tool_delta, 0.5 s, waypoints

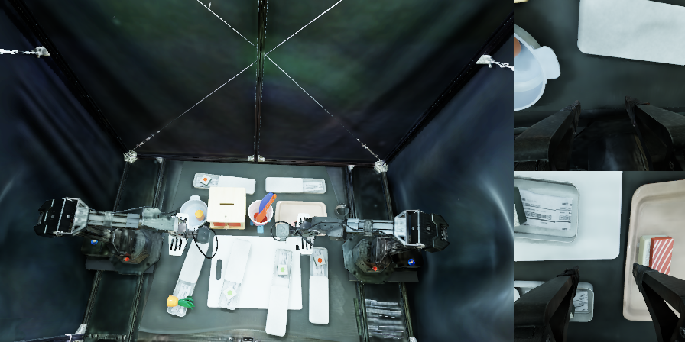R 185 1155 254, -16 99 0, 0 0 100, 52. L -271 1133 246, -7 100 0, -7 -1 -100, 45. Camera 1234, 2 90 43, 100 -2 0

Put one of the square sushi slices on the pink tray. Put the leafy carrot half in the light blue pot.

R555397501500482499501 L502703505500437498499
